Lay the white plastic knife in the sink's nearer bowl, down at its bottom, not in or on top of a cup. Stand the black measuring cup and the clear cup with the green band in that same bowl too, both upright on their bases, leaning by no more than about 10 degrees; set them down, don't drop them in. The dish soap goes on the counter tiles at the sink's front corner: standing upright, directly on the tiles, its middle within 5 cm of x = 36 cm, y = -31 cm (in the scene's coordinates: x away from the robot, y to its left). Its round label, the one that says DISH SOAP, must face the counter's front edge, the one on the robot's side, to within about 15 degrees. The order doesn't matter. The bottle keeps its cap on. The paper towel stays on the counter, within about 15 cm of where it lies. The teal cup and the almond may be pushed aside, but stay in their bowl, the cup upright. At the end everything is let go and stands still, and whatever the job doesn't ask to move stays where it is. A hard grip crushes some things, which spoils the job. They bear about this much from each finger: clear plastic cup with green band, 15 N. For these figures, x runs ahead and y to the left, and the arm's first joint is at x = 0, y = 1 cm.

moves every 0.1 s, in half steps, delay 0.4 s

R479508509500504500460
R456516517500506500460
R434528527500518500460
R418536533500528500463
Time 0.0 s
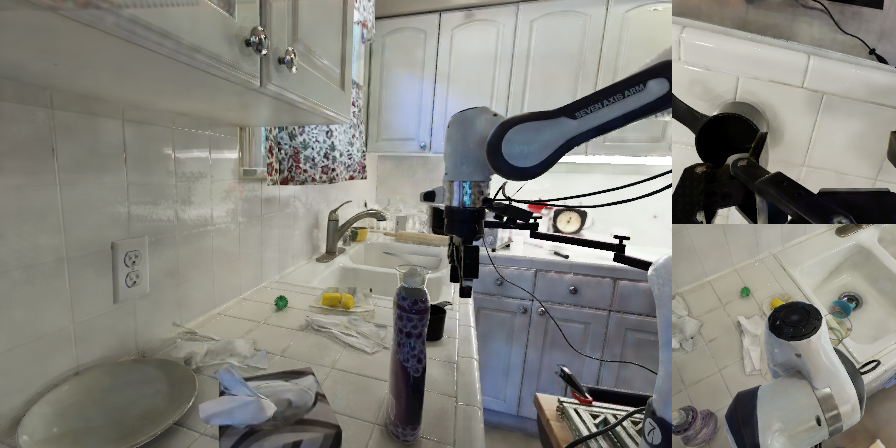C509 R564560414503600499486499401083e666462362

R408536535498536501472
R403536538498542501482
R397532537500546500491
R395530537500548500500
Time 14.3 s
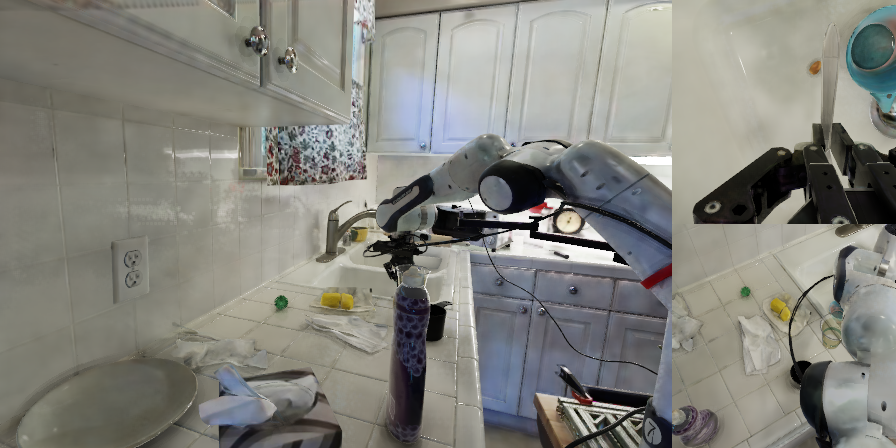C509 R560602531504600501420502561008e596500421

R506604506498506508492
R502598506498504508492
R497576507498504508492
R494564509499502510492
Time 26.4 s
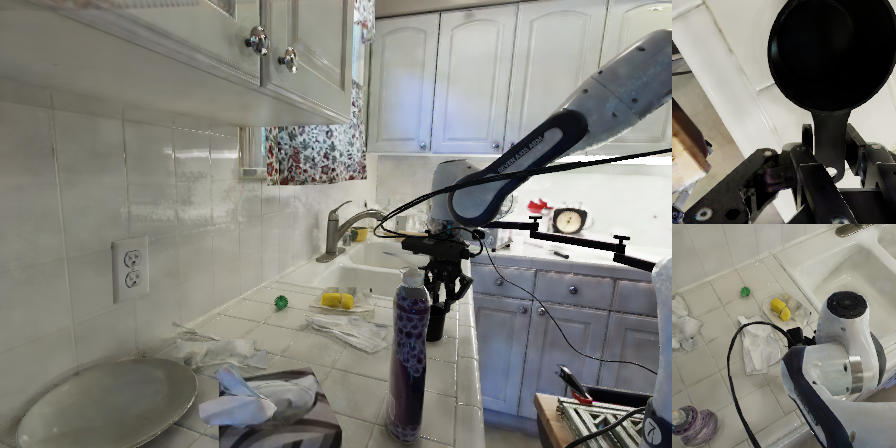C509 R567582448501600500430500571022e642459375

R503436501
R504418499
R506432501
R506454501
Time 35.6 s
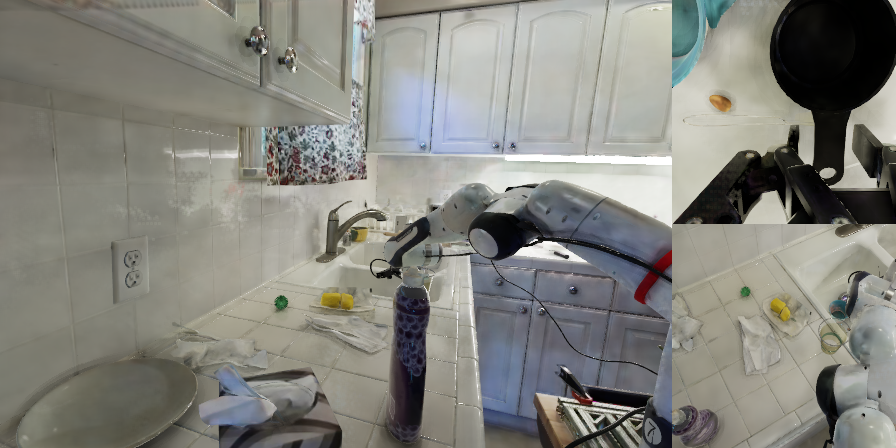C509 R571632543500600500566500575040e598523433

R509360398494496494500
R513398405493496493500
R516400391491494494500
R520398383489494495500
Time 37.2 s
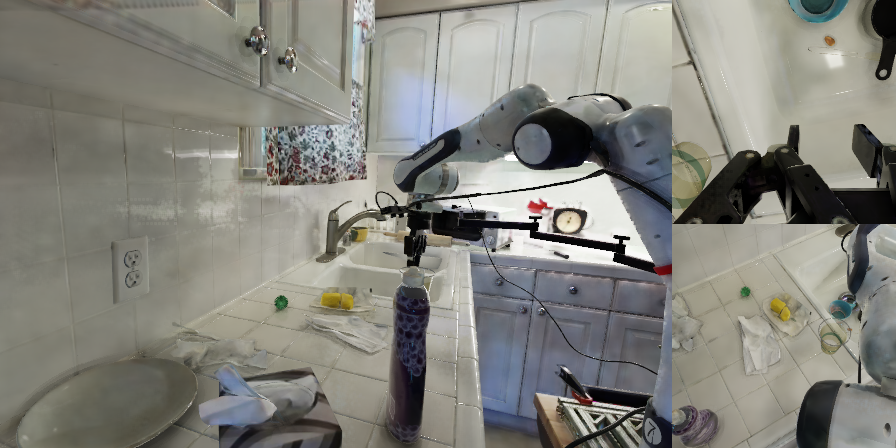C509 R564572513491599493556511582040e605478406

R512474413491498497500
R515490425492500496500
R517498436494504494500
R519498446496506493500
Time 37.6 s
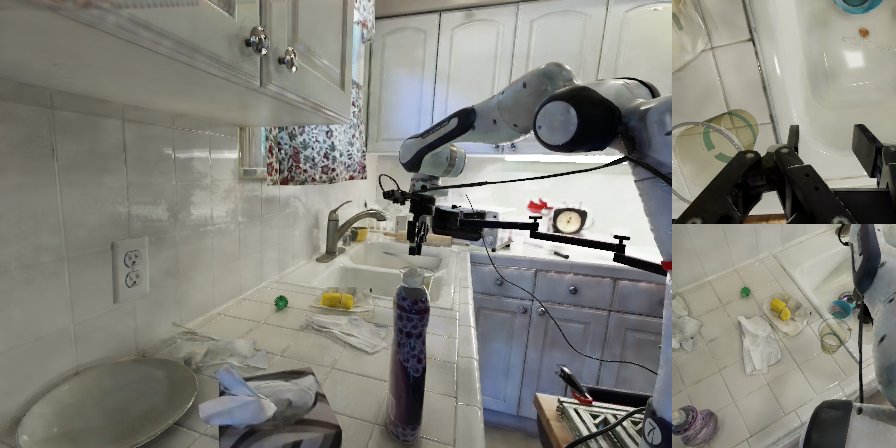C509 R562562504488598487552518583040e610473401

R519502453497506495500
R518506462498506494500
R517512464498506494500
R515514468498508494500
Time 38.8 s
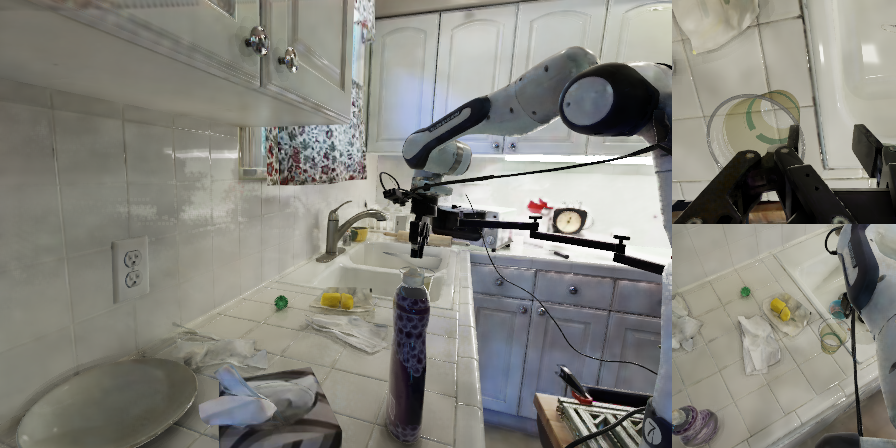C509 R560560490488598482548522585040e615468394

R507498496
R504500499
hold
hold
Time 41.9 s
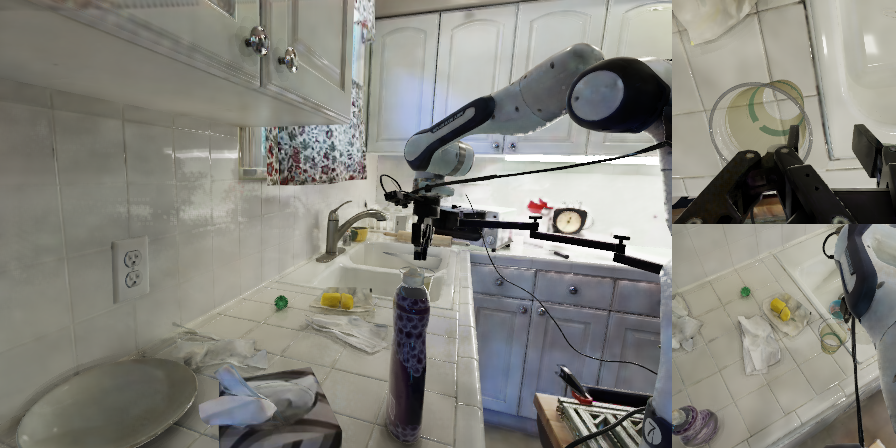C509 R562561487490598482551521583040e617466392

R491566472
R488560479
R489540483502502506467
R489524488502500506467
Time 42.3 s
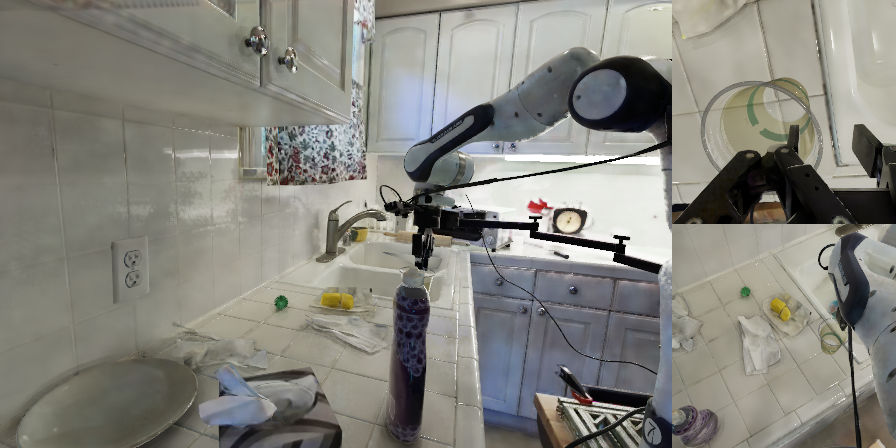C509 R563569483491598481551520583040e616466392

R492510491502500506470
R492504491502500506479
R490504492502500506489
R492504491502500506500
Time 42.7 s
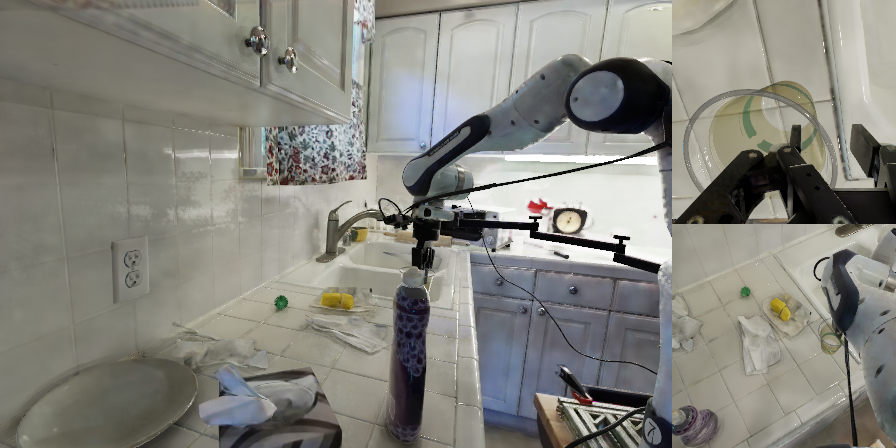C509 R562577481492598482552520583032e615467392

R493502490
R496500491
R499496491
R501494494
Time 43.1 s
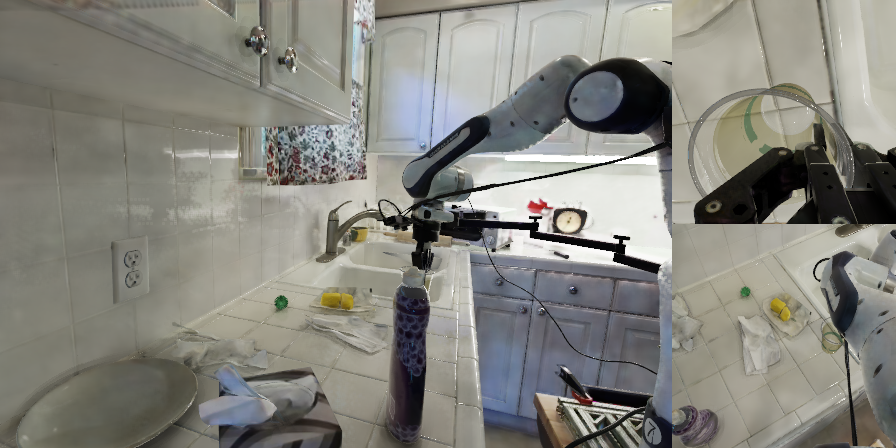C509 R562578481491598482552520583007e615467392

R502494496
R502496499
hold
R501482502
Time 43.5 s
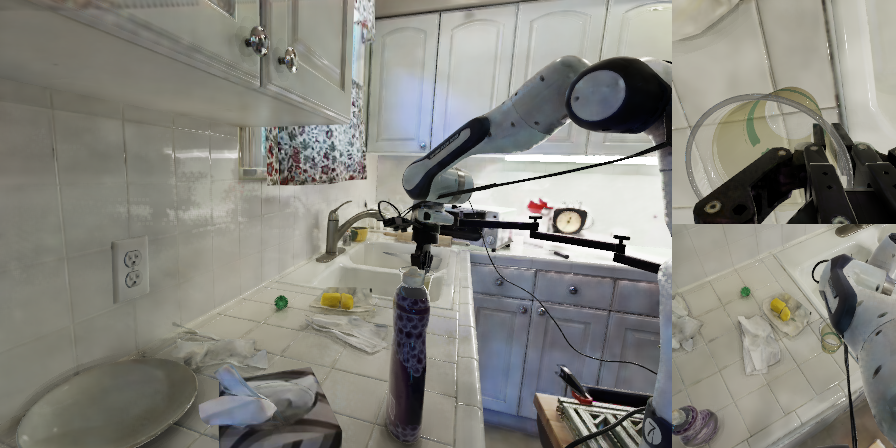C509 R561579481490598483552520583007e615467392

R501466502
R501446502
R503430501
R506442501
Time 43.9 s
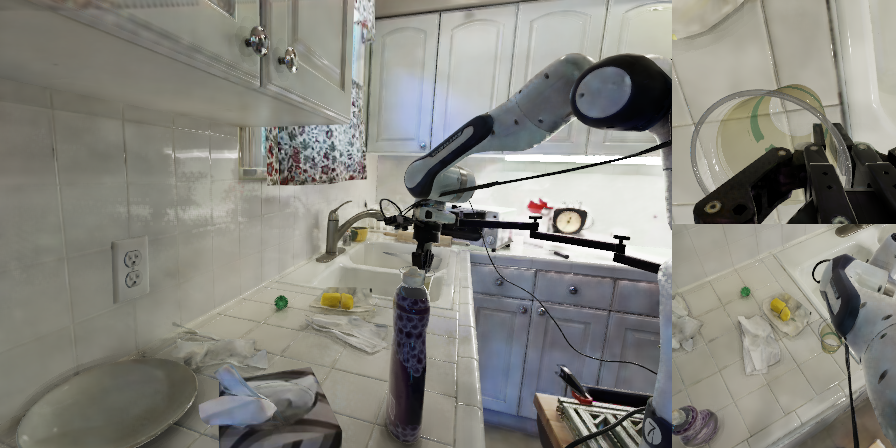C509 R561578480489598483552521583007e617466391

R510460501497500492500
R513480501496502491500
R514494503496502491500
R512498504498504489500
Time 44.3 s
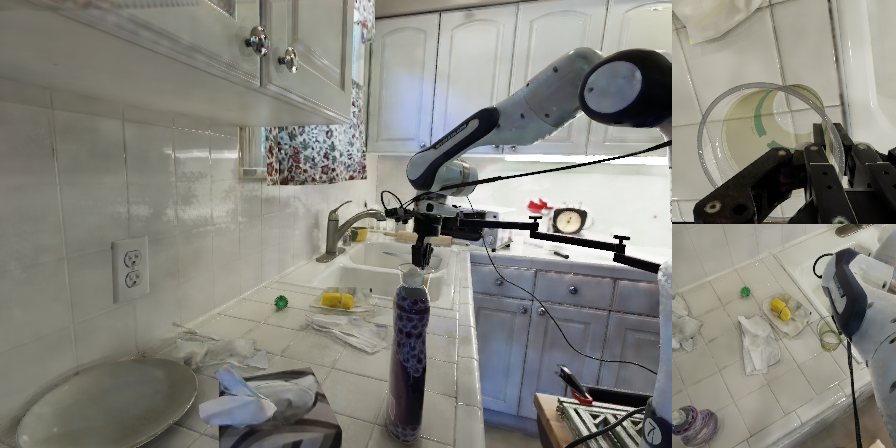C509 R560572480486598484550521584007e619465390

R513498506498504489500
R510498508499504491500
R506498508498502494500
R503502508
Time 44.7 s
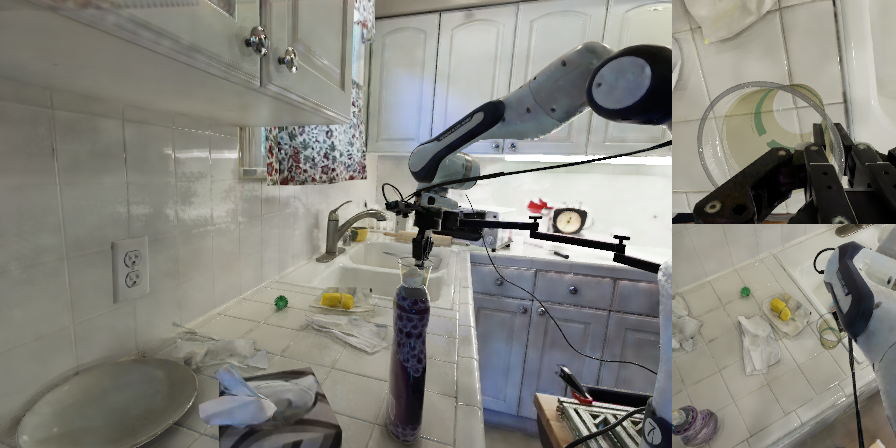C509 R560568479485597483549522584007e621464389

R500504507
R499506506
R498504501
hold
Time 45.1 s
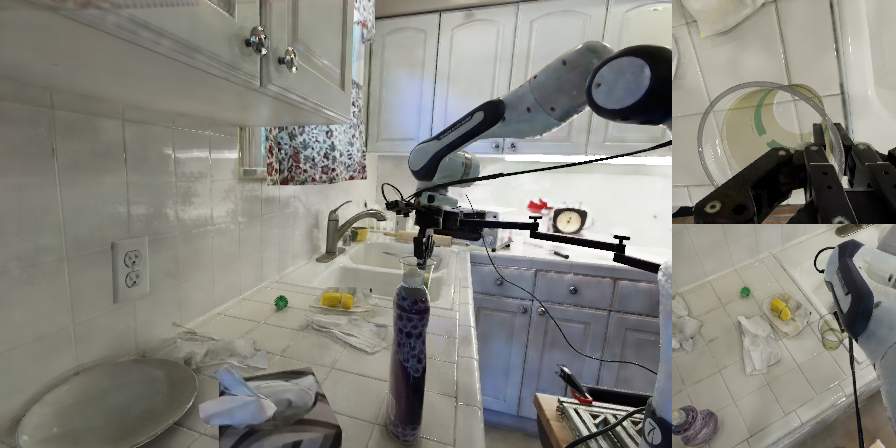C509 R561567480488598482551521583007e620464389

hold
hold
hold
hold
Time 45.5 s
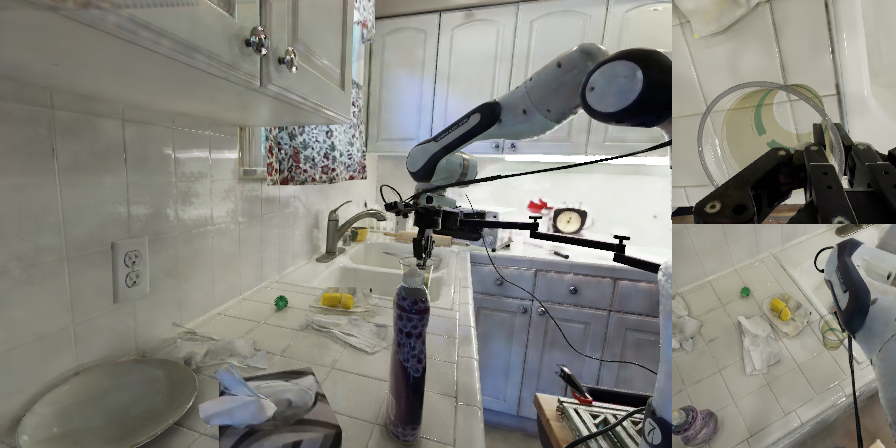C509 R561568480490598482551521583007e619465390

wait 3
R503482508
R505468518
R509456542
R513452563
R514464582
R512480598500496500500
R506504606498494501500
R501522610497492499500
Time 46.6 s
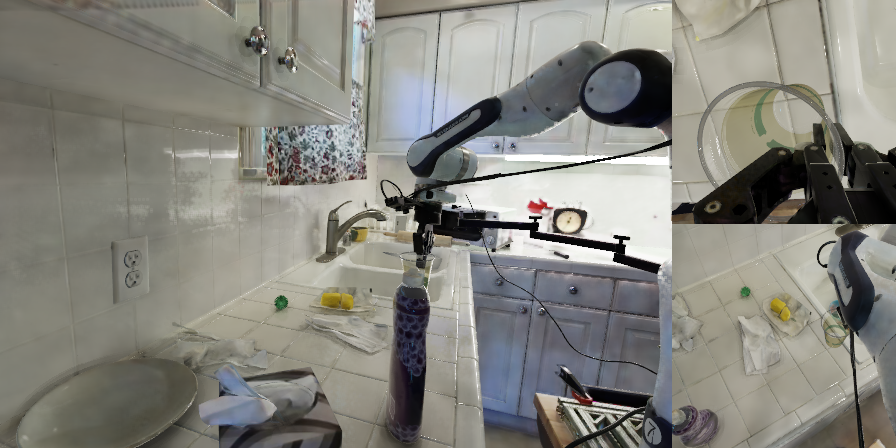C509 R562565482489598482552521583007e619465390

R497540610497492499500
R494550610497490499500
R491560605498490501500
R490568600497490502500
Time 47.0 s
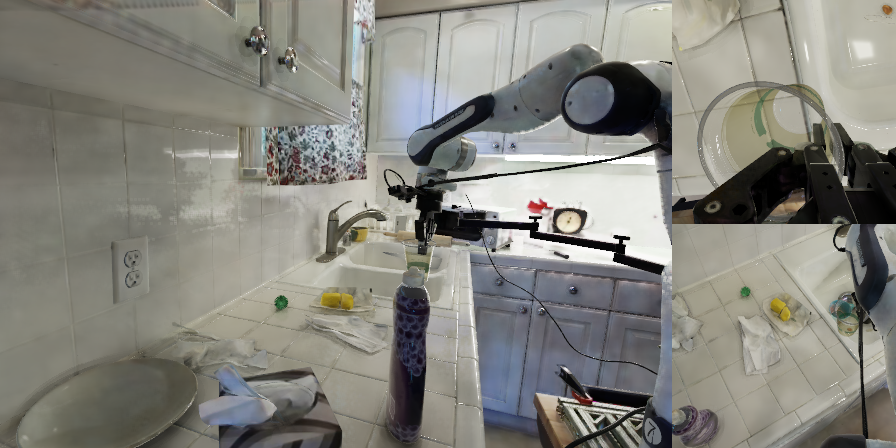C509 R565558494489598483552520583007e615468395

R491578590498492504500
R493584584498492504500
R499592570496492505500
R501596559497492507500
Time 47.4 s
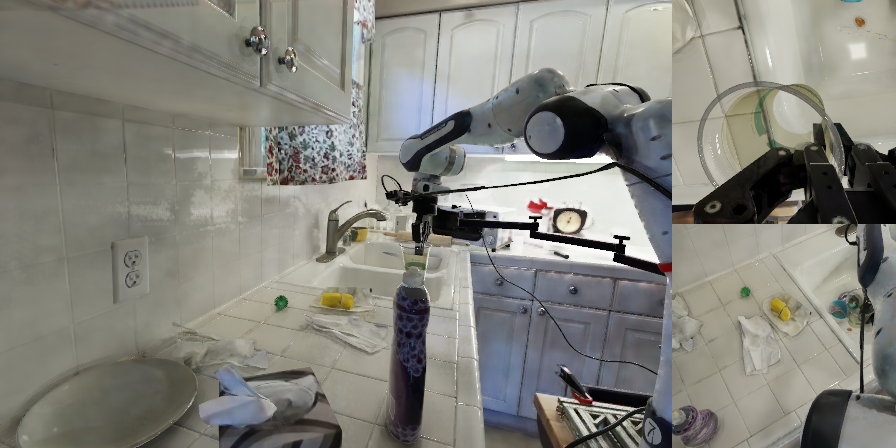C509 R566562507491598483551519584007e608476405

R502602547497492507500
R504604538500492507500
R504606531500492507500
R505608526501494509500
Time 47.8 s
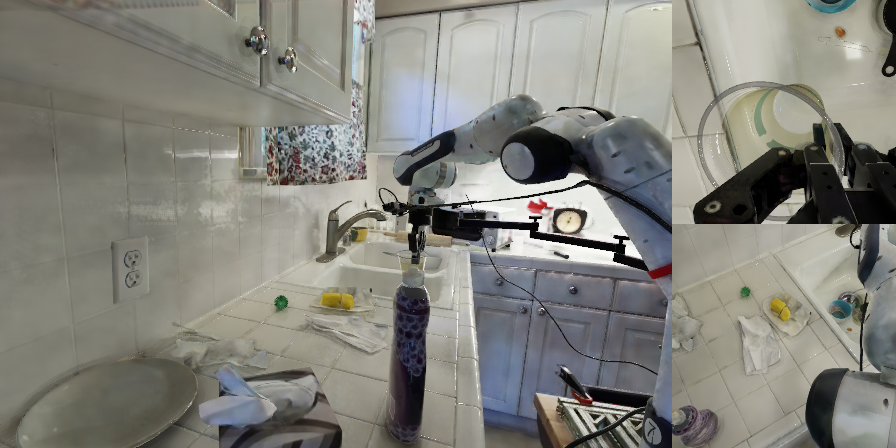C509 R566571516492598483550519585007e603485413

R505610518501494509500
R506612513501494509500
R506614508501496509500
R506614506501496509500
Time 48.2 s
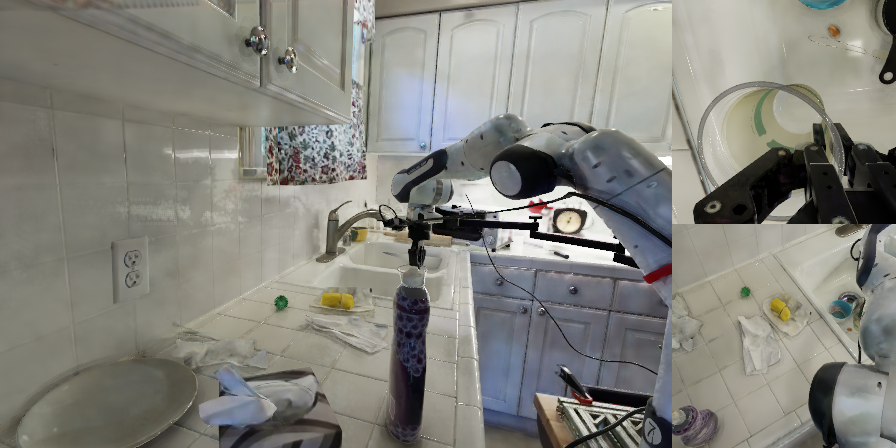C509 R568586520494598481548520586007e601492419

R503614505502496511500
R503608505502498511500
R502584506502498511500
R500574507501498509500
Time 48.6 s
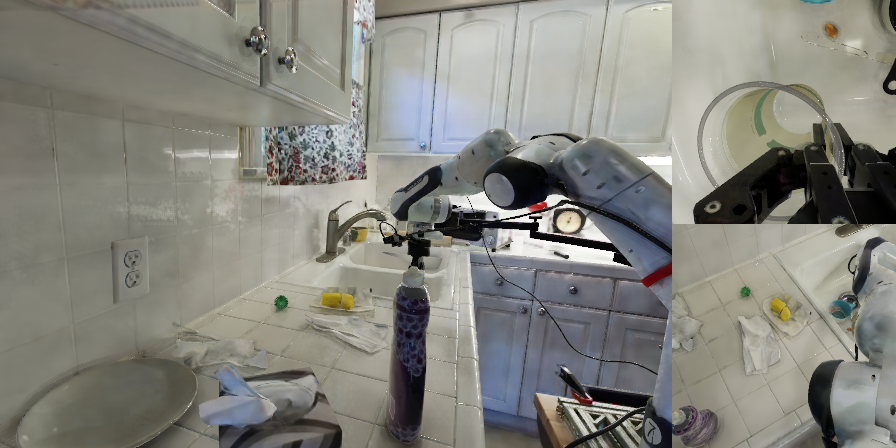C509 R569600521495598481546520587007e599497422

R500566507501498509500
R498562508501498509500
R498560508502500511500
R498550508502500511500
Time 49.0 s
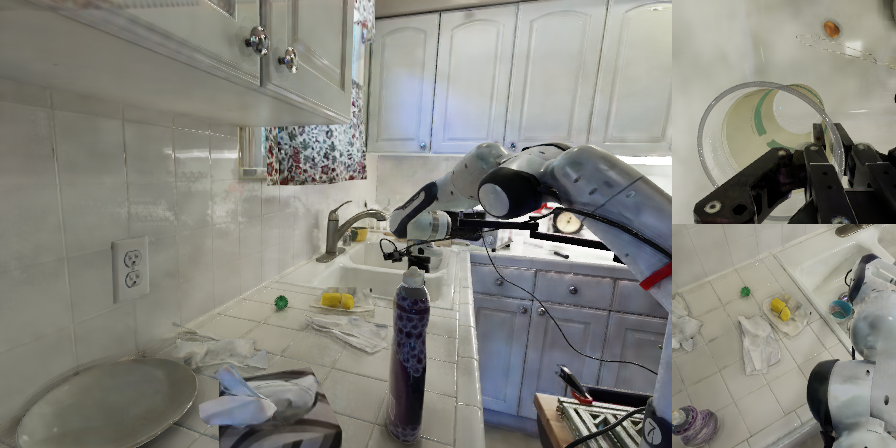C509 R570612520495598481546519587007e598501424

R498544508502500511500
R498540508499498510500
R498540508499498510500
R498540508501498509500
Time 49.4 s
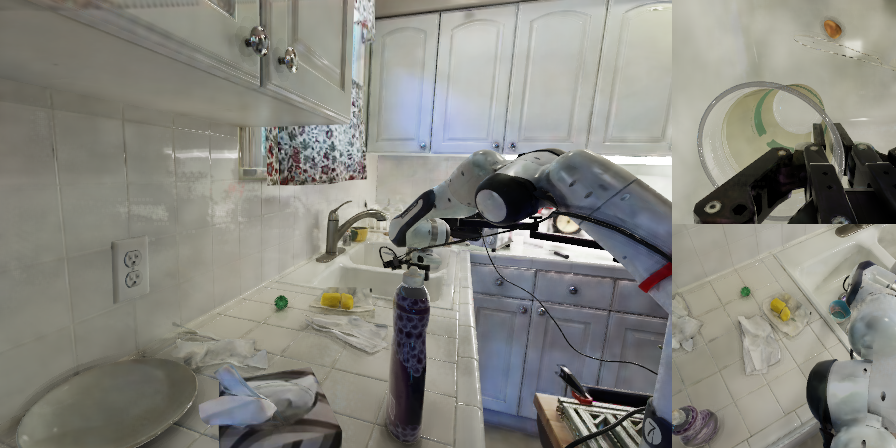C509 R570619520495598481545519587007e597504425

R498542511502500511500
R496540512502500511500
R496534512502500511500
R498528511501498509500
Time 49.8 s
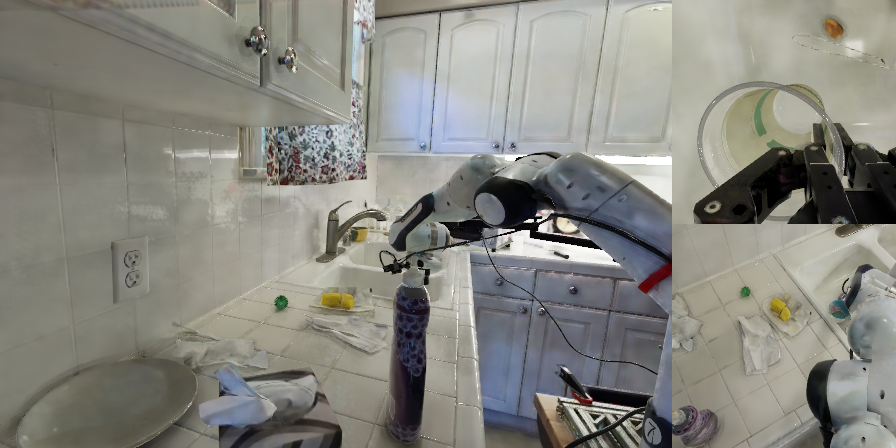C509 R570622520495598481545520587007e596506426

R498524511501498509500
R498522511501498509500
R498522511501498509500
R499520510501500509500
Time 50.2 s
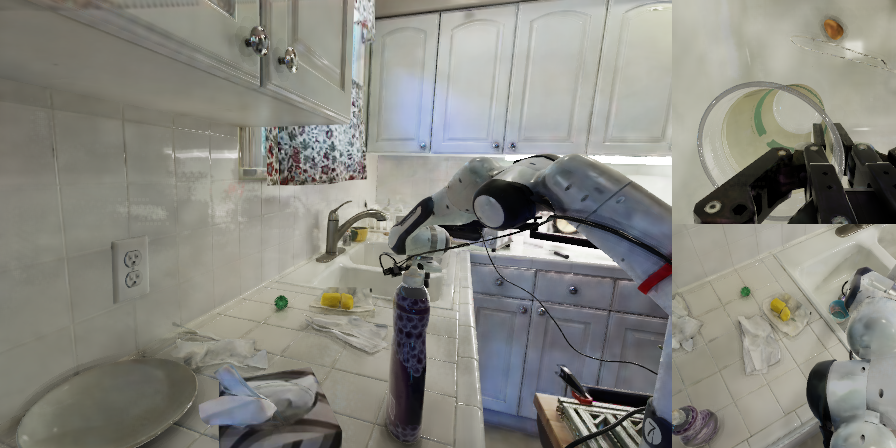C509 R570624520495598481545519587007e596507426

R498514508
R498508504
R496504501
R496504498
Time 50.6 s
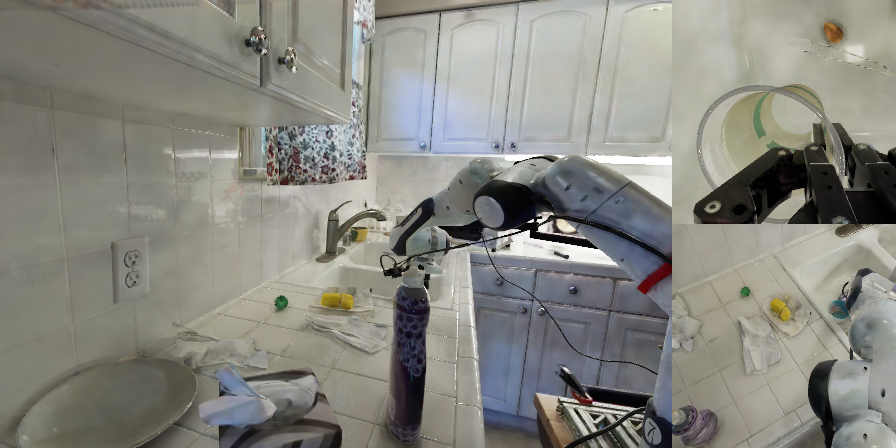C509 R570626521493598481544520587007e597508427

R496502498
hold
hold
R502496499
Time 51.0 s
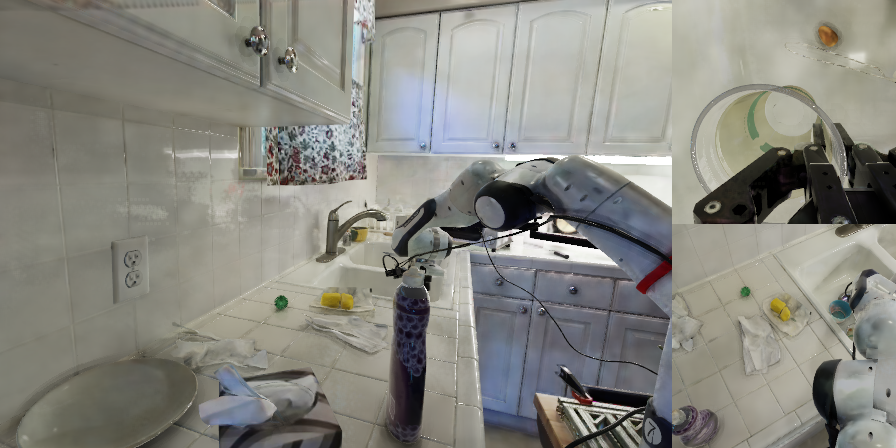C509 R570627522490598481544521587007e598508428

R502494499
R502496499
R502496499
R502496499
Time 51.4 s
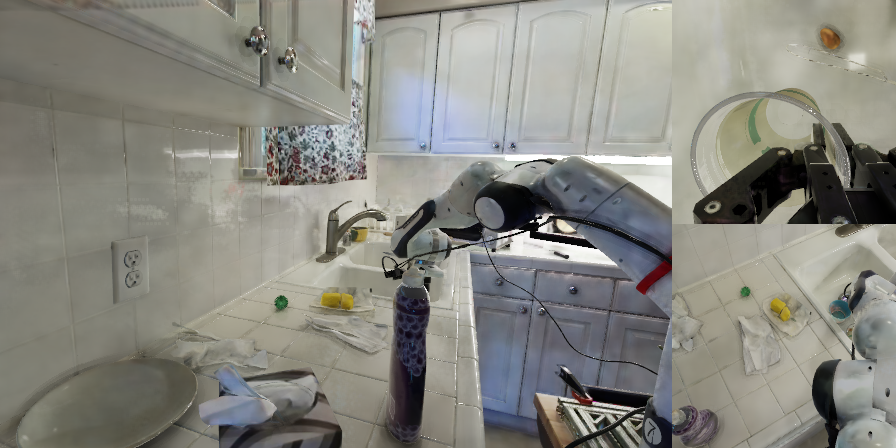C509 R570628522490598482544521587007e598509428

R503496498
R503496498
R503496498
R502498496
R502498496
R502498496
R502498496
R501498494497500499525
R499498496497500499525
R499498496497500499522
R499498496497500499513
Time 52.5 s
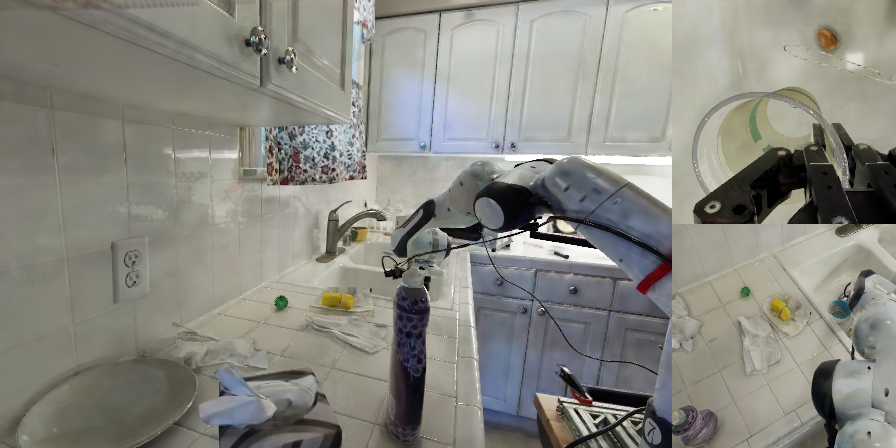C509 R570627522490598482544520588007e597509428

R501498497500500500505
hold
R502472503
R506448508
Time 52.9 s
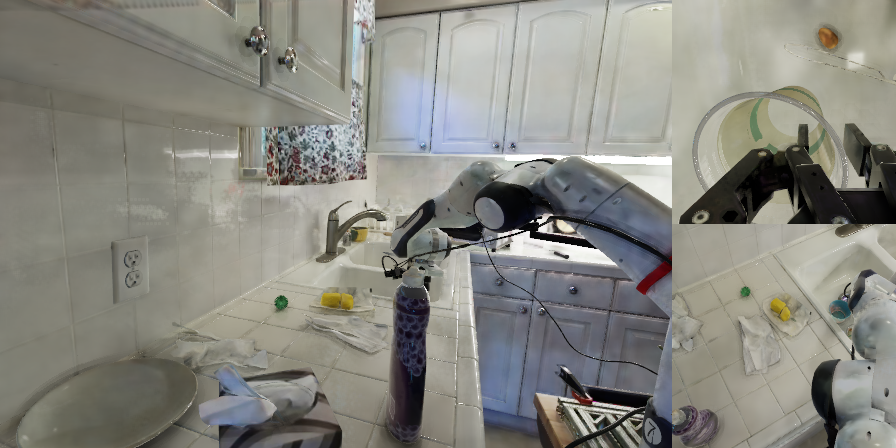C509 R570627522490598482544521587030e597509428

R507412514
R509386518
R507382500
R504388481
R495390446499492496500
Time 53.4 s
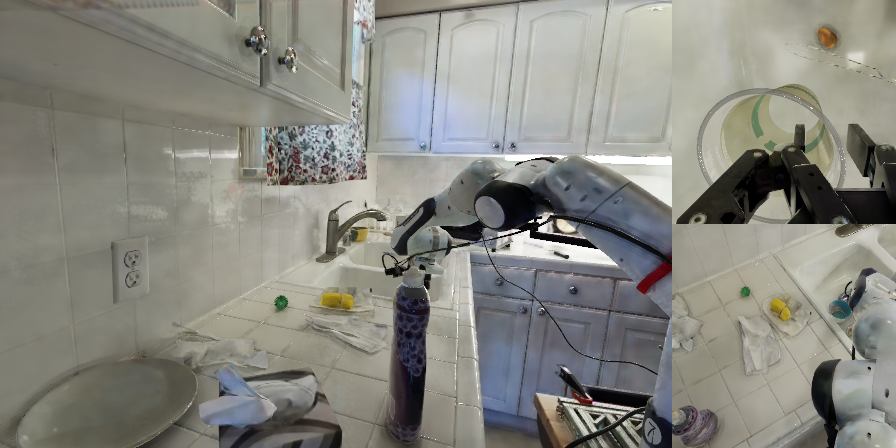C509 R570624522490598482544521587032e598507427

R489388416499486496500
R485384392499476496500
R483380377499468498500
R485380370499458498500
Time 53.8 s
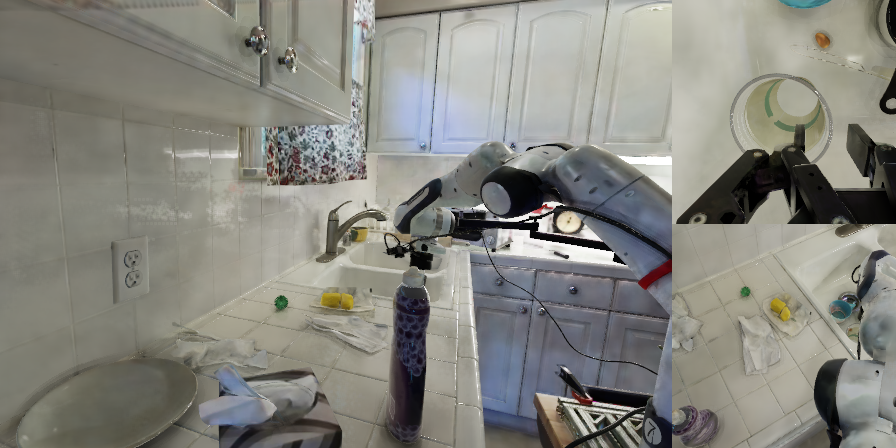C509 R570607523489598482544521587032e600500424

R489384368500450500500
R492388369501442502500
R492392373501440502500
R492396376504438502500
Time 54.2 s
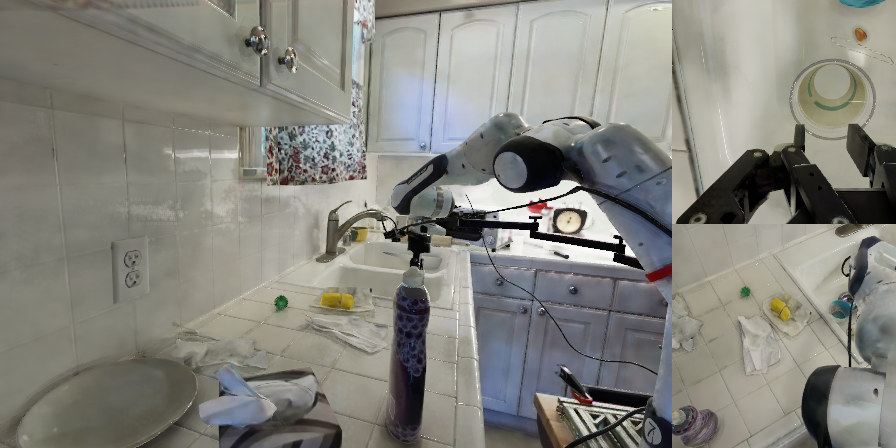C509 R566591511493598480535521591032e601487414

R491398379504436502500
R490398381507436503500
R489398382508436504500
R487398384511436505500
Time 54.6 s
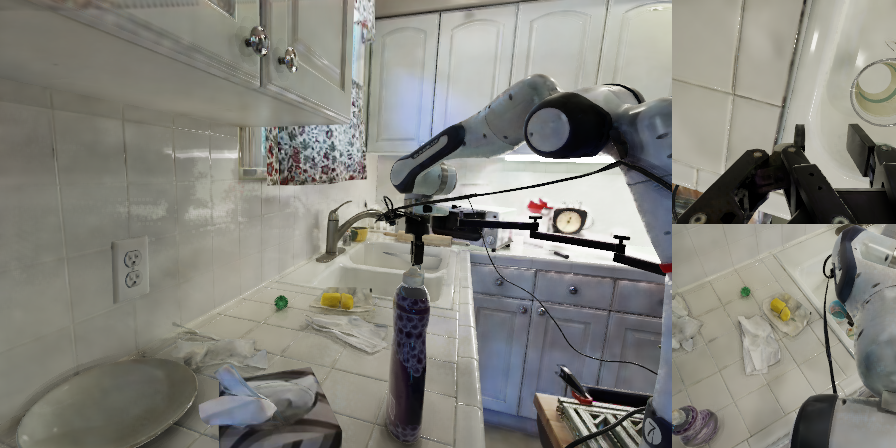C509 R562574493499598479511521597032e607474401

R485398385511436505500
R487398386511436505500
R488396388511436505500
R490396391511436505500
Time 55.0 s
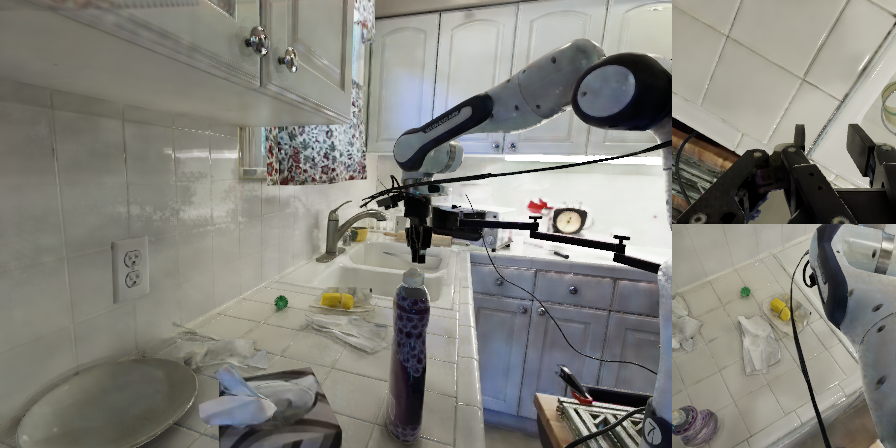C509 R559559477504598481483520597032e617465389

R490394396512436507500
R491398400512438507540
R493402406512440507540
R494422412509446506540
